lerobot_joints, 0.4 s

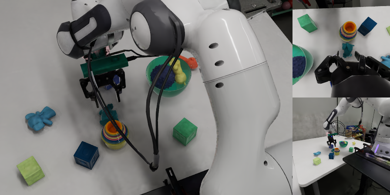R joints 2 56 13 -89 -6 117 20, 542 146 68, -46 1 -89, 6 100 -2, 66. Camera -180 300 1135, 53 -21 -82, -37 -93 0
{"j1.pos": 1.7, "j2.pos": 56.2, "j3.pos": 13.0, "j4.pos": -88.5, "j5.pos": -5.7, "j6.pos": 117.0, "j7.pos": 19.7, "grip.pos": 75}

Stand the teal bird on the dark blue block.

{"j1.pos": 2.2, "j2.pos": 58.9, "j3.pos": 12.9, "j4.pos": -84.9, "j5.pos": -4.9, "j6.pos": 115.9, "j7.pos": 20.7, "grip.pos": 75}
